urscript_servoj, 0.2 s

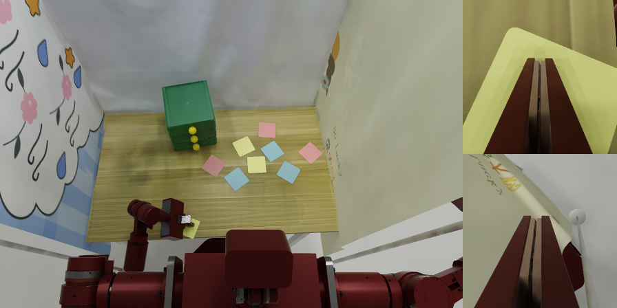R joints 6 24 62 -117 115 136 103, 264 -483 489, 29 1 -96, -65 -73 -21, 0. L joints 82 101 -76 -107 -24 108 62, 249 199 18, -3 -54 -84, -100 -4 6, 0. Camera -1 53 1313, 40 -1 -92, 0 -100 1
servoj([0.0985, 0.4195, 1.0773, -2.0390, 2.0065, 2.3819, 1.7946]) # right
rq_move(255) # right
servoj([1.4327, 1.7677, -1.3250, -1.8685, -0.4216, 1.8919, 1.0881]) # left
rq_move(255) # left

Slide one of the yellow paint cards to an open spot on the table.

servoj([1.4521, 1.7615, -1.3805, -1.8986, -0.4277, 1.9390, 1.1305]) # left
